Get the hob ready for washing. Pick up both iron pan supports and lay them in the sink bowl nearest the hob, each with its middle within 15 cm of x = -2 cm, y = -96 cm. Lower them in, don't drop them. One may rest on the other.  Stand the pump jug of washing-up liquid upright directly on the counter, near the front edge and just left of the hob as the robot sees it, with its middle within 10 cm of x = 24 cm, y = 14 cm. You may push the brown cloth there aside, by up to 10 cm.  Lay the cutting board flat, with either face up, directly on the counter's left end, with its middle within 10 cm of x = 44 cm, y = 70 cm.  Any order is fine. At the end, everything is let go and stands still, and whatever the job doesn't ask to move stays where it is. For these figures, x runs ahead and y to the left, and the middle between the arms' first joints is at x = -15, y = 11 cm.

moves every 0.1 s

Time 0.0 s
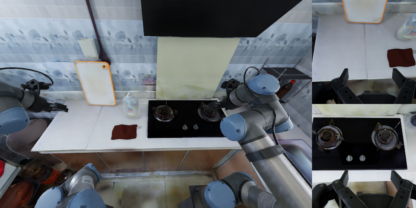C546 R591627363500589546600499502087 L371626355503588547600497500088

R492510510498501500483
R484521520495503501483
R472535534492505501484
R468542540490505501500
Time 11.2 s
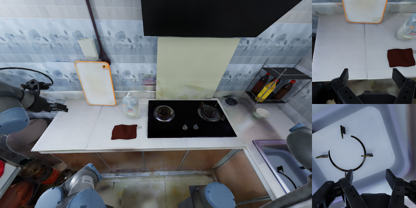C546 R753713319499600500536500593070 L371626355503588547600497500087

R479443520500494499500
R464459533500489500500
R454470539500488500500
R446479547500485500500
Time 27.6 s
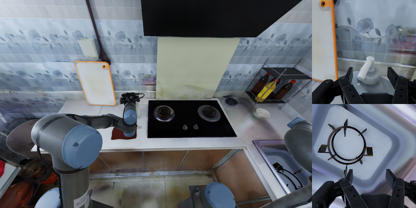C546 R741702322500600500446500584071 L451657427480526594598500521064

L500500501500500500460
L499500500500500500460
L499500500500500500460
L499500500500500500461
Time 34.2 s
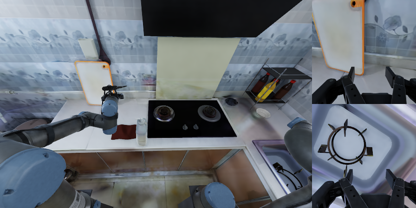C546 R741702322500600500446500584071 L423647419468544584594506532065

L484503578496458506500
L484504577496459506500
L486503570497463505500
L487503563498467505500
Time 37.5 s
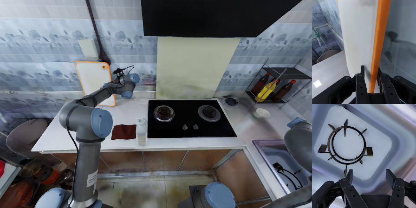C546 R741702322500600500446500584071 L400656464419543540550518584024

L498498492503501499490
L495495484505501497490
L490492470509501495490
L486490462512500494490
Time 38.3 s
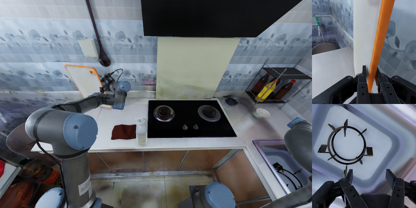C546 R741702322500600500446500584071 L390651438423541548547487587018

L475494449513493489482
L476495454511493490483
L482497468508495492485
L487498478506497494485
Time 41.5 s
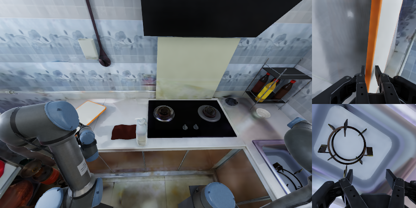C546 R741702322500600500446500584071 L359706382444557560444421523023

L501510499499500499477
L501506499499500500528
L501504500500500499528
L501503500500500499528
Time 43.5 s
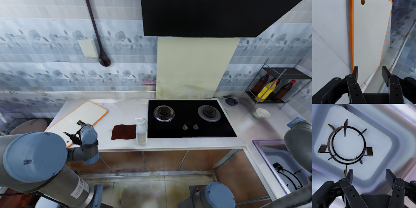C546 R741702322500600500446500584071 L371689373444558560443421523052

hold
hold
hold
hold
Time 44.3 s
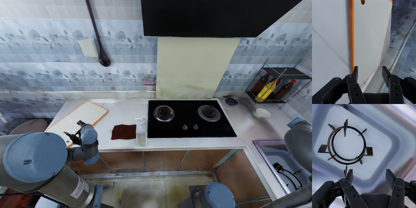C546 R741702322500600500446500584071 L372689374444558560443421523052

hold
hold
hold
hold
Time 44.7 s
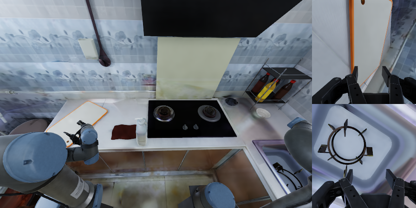C546 R741702322500600500446500584071 L372689374444558560443421523052

done
